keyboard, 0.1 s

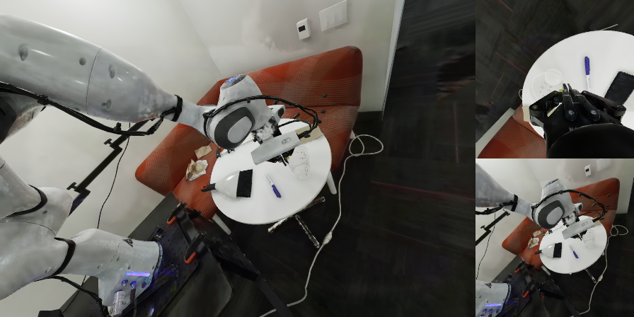R -56 472 396, 8 100 0, -99 8 -7, 5. Camera 574, -35 64 68, 88 48 0

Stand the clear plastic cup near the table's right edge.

> x5
